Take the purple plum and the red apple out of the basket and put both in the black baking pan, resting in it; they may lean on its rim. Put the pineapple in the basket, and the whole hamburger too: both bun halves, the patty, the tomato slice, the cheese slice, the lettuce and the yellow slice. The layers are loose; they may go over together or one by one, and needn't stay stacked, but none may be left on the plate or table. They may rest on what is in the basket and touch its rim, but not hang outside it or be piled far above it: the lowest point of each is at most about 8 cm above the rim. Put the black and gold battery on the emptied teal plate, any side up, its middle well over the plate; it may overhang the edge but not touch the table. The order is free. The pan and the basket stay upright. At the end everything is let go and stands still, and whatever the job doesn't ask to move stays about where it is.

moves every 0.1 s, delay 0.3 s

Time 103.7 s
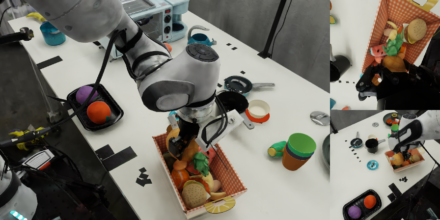C546 R516670370497600501426499433072e433528342

R510500503
R504501502
hold
hold
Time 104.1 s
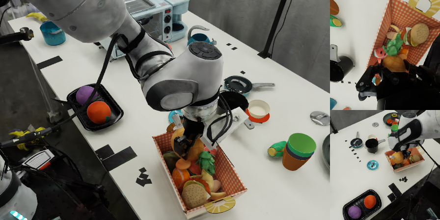C546 R521669371500600501427500431072e434529342

R498499499
R498499499
R498499499
R498499499
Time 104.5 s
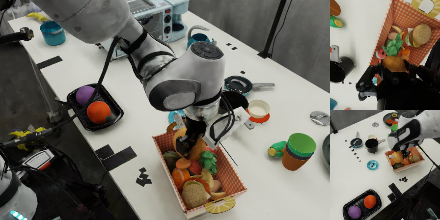C546 R521670371500600501427500432072e435529343

R498499499
R498499499
R498499499
R498499500
R498499500499500500516
R498499500499500500516
R498499500500500501516
R498499500500500501510
